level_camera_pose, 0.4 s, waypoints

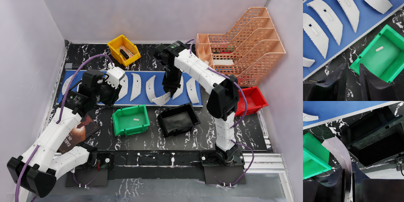R 95 782 473, 9 100 0, 97 -8 -24, 4. L -150 735 435, 41 66 63, 80 6 -59, 17. Camera 946, 1 87 49, 100 -1 0
R524695368509600500597492476004 L462684359541566563580506441017

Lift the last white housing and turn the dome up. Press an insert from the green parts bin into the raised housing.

R527699391523591534597476498000 L456680367525553581596496473017
